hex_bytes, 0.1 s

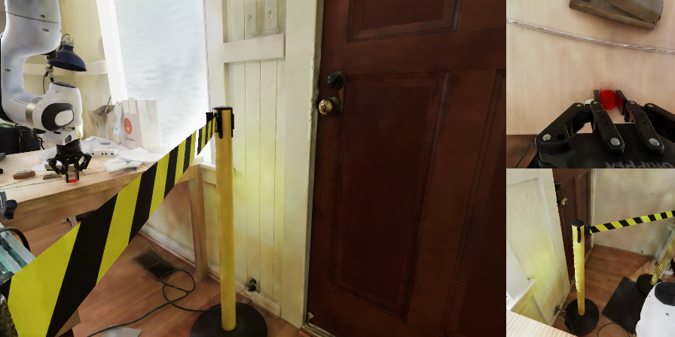R -677 307 948, -23 96 17, 65 2 76, 30. Camera 329, 0 28 96, 100 1 0

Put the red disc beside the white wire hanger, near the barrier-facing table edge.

7F7800814800800800FF8
